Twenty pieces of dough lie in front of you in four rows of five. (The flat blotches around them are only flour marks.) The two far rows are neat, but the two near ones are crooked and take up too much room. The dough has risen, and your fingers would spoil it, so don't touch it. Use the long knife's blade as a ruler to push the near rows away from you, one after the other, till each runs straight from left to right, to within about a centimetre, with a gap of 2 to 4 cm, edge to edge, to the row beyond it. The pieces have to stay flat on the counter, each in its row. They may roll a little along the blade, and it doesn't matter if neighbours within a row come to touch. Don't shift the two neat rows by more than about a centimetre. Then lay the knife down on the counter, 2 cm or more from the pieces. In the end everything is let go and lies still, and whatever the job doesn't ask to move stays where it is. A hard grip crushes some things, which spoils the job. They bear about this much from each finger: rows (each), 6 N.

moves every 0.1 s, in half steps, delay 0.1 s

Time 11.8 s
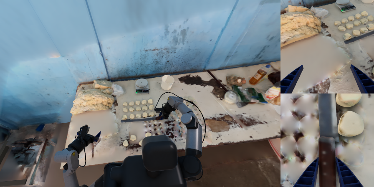C552 R538792400461592492492505600035e576703346 L400744352525555579595502469102e400741245

hold
hold
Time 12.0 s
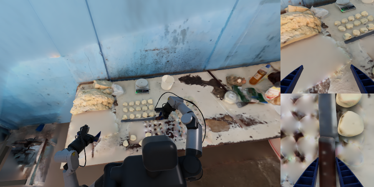C552 R538792400461592492493505600035e577703345 L400744352525555579595502469102e400741245

hold
R502500500502502500490
hold
R502500498500502500490
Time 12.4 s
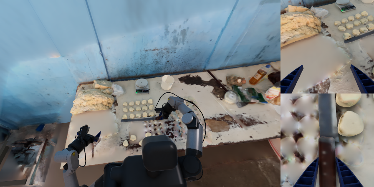C552 R538792400460591493494505600035e578702345 L400744352525555579595502469102e400741245

R501496486
R503490472
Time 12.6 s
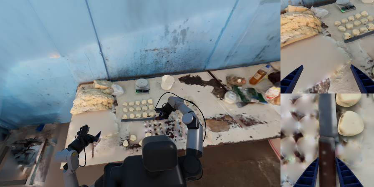C552 R538792400460591494494505600035e579701345 L400744352525555579595502469102e400741245

R505478452496500499490
R504468440494500499490
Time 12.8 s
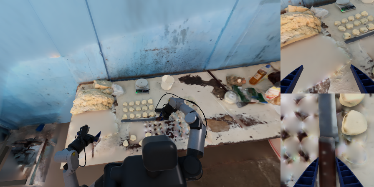C552 R539791396460592493495505600035e583698344 L400744352525555579595502469102e400741245

R502466439494500501490
R502468435494500501490
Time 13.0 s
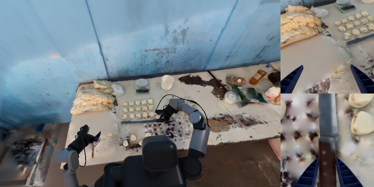C552 R540788390461592491496508600035e588692342 L400744352525555579595502469102e400741245

R505472432
R504472427496500499490e551466467
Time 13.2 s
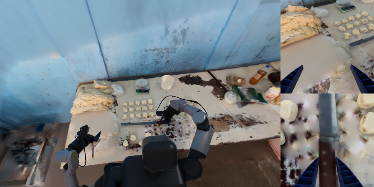C552 R540785384461591490496510599035e592688339 L400744352525555579595502469102e400741245

R501482451e533484478
R497490451
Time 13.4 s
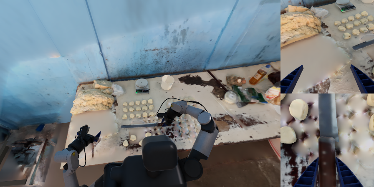C552 R541783378462592488497511599035e596685336 L400744352525555579595502469102e400741245

R502496435
R505496422
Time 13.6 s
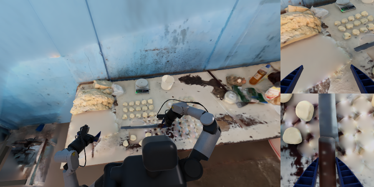C552 R541782373462592489497511599035e599683334 L400744352525555579595502469102e400741245

R500496445
R500498445
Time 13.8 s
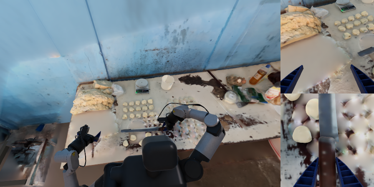C552 R542782366462592488496511599035e603681331 L400744352525555579595502469102e400741245

R503498433
R505498420
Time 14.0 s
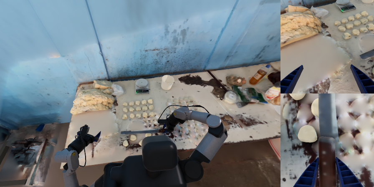C552 R543782361462592489497511599035e606680328 L400744352525555579595502469102e400741245

R501496443
R499498443
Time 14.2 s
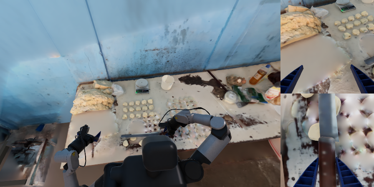C552 R544782354462592488496511599035e609678325 L400744352525555579595502469102e400741245

R501498433
R504498417
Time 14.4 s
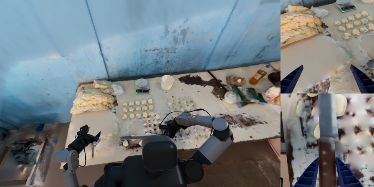C552 R544782349462592489497511599035e611677322 L400744352525555579595502469102e400741245

R499496443
R497498442
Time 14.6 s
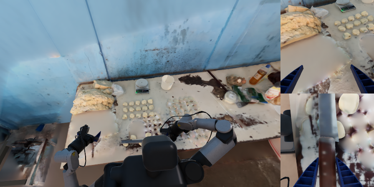C552 R545782342462592488496511599035e614676319 L400744352525555579595502469102e400741245

R499500433
R500500416
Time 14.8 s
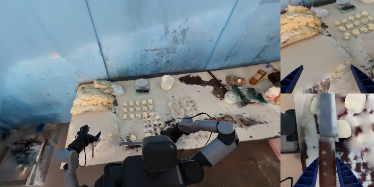C552 R546782337462592489497511599035e616676316 L400744352525555579595502469102e400741245

R496496448
R495516462
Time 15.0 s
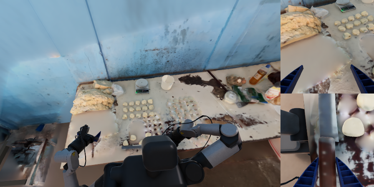C552 R547782330462592488496511599035e618676313 L400744352525555579595502469102e400741245

R497538463
R495542464
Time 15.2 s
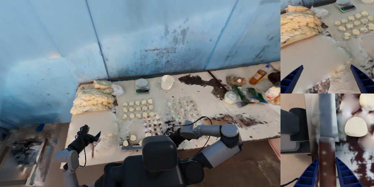C552 R547785329462592490496509599035e618677313 L400744352525555579595502469102e400741245

R491536482
R491520515
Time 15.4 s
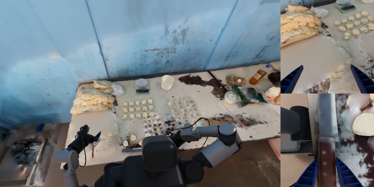C552 R547789327462592489496510599035e617678315 L400744352525555579595502469102e400741245

R492508533
R489500555
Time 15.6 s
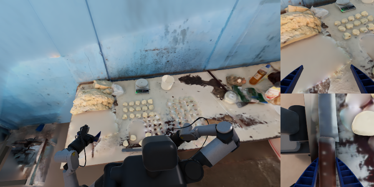C552 R547791329462592488496511599035e615679318 L400744352525555579595502469102e400741245

R488498563
R489498569
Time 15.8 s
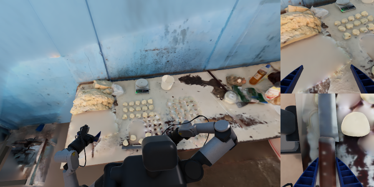C552 R546792335462592488496512599035e613680321 L400744352525555579595502469102e400741245

R489498569
R489498569
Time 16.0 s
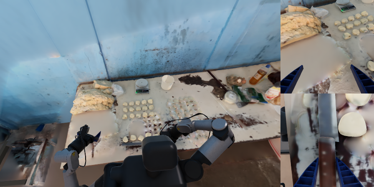C552 R546792343462592488496512599035e611681324 L400744352525555579595502469102e400741245

R487498569
R488498571
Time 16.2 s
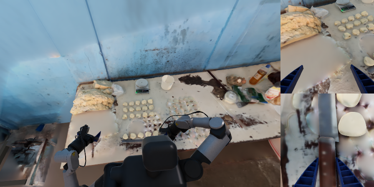C552 R545792350462592487496512599035e609682327 L400744352525555579595502469102e400741245

R488498571
R489500569
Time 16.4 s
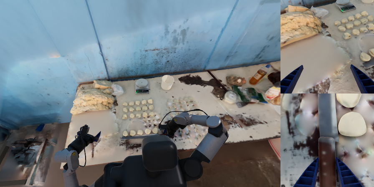C552 R544792357462592487496512599035e606684330 L400744352525555579595502469102e400741245

R490500561
R492498541
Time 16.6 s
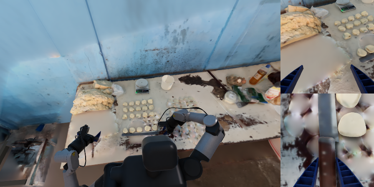C552 R543792364462592487496512599035e603686333 L400744352525555579595502469102e400741245

R493498535
R492500531
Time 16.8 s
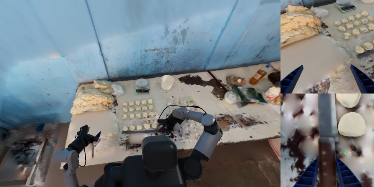C552 R543792369462592488496512599035e601687334 L400744352525555579595502469102e400741245

R492500529
R494498521
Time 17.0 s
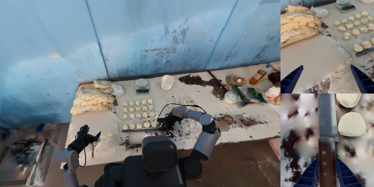C552 R543792372462592488496512599035e599689336 L400744352525555579595502469102e400741245

R494498519
R495498513
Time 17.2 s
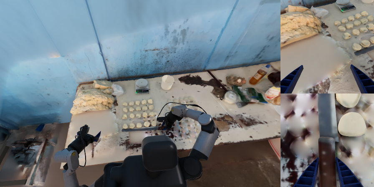C552 R542792374462592488496512599035e598689337 L400744352525555579595502469102e400741245

R496498509
R495500507
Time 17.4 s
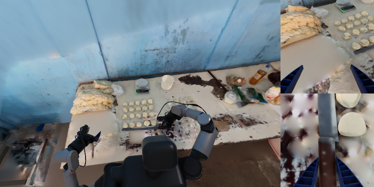C552 R542792376462592488496511599035e597690337 L400744352525555579595502469102e400741245

R494500509
R496498509
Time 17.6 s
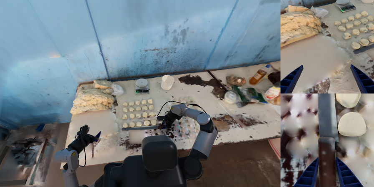C552 R542792377462592488496512599035e596690338 L400744352525555579595502469102e400741245

R496498509
R495498507
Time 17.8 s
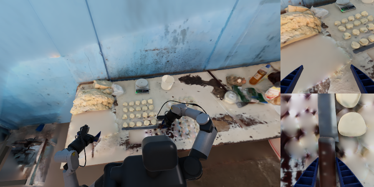C552 R542792378462592488496512599035e596691338 L400744352525555579595502469102e400741245

R495500503
hold
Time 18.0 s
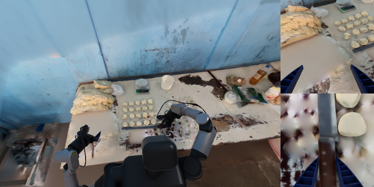C552 R542792378462592488496511599035e595691338 L400744352525555579595502469102e400741245

R496498497
R496498497
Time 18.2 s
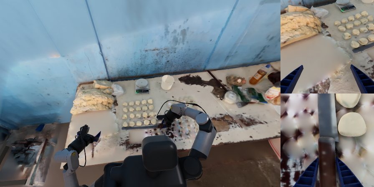C552 R542792378462592488496511599035e595691338 L400744352525555579595502469102e400741245

R496498497
hold
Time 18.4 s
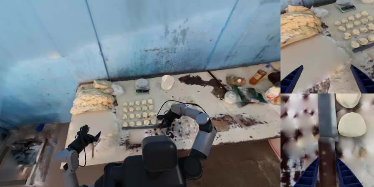C552 R542792378462592488496511599035e595691338 L400744352525555579595502469102e400741245

hold
hold
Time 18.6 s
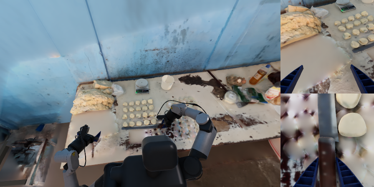C552 R542792378461591488496511599035e596691338 L400744352525555579595502469102e400741245

hold
hold
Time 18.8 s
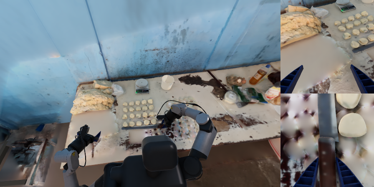C552 R542792378461591488496511599035e596691338 L400744352525555579595502469102e400741245

R500500488
R503502476
R506504450
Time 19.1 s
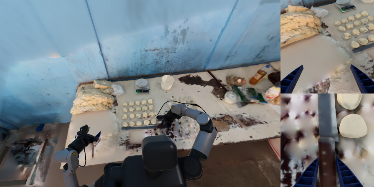C552 R541791377461591489496511599035e597690337 L400744352525555579595502469102e400741245

R509504432
R508504440
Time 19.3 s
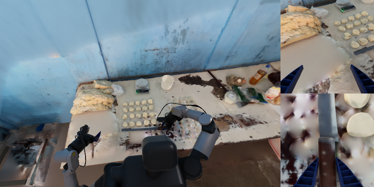C552 R542792372461591489497510599035e599689335 L400744352525555579595502469102e400741245

R506504456
R504502478498498500527
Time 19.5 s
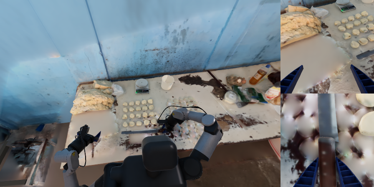C552 R542792367461591489496511599036e602687333 L400744352525555579595502469102e400741245

R502502490498498500527
R503504496498500500522
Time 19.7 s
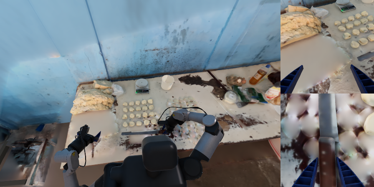C552 R542792365461591488496511599048e603686333 L400744352525555579595502469102e400741245

R503504496498500500505
R502504498
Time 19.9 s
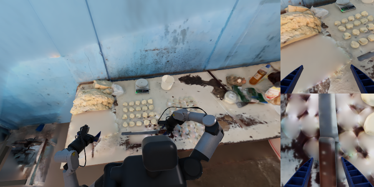C552 R543792365461591488496511599061e603686333 L400744352525555579595502469102e400741245

R502502498
hold
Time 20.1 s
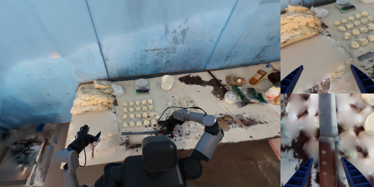C552 R543792365461591488496512599061e603687333 L400744352525555579595502469102e400741245

R506488499500500500511
R513472498500500500511
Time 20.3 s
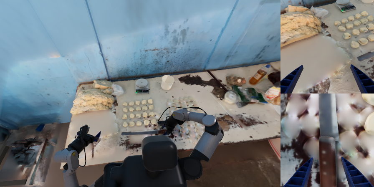C552 R543792365461591488496512599063e603686333 L400744352525555579595502469102e400741245

R529440499500500500523
R539418499502500500518
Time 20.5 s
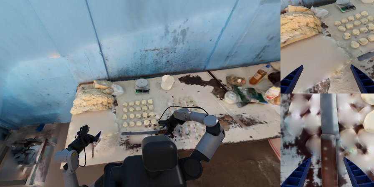C552 R545788364461591487496512599075e605684331 L400744352525555579595502469102e400741245

R549408501504500501523
R554406496502500500515
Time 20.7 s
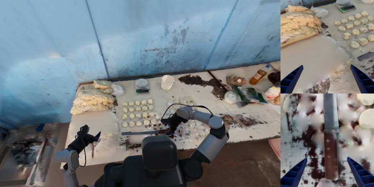C552 R550779364461591487496512599091e608681326 L400744352525555579595502469102e400741245

R543428498502502500508
R529450499
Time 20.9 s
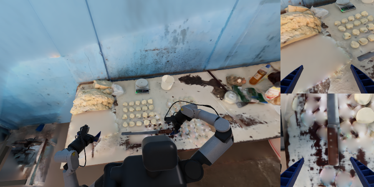C552 R556771363462591488496512599101e612678321 L400744352525555579595502469102e400741245

R513474498
R502490502
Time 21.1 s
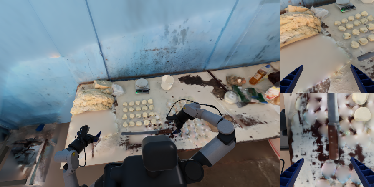C552 R558767363461591488496512599102e614676319 L400744352525555579595502469102e400741245

hold
hold
